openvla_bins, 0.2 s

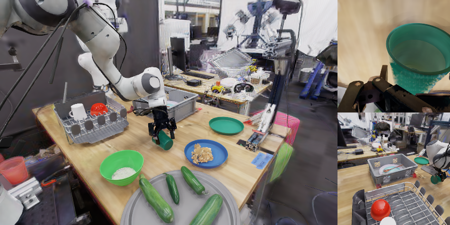R -15 139 811, 19 98 3, 74 -16 65, 88. Camera 502, -5 -90 -43

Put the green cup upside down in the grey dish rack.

128 128 128 128 128 128 255
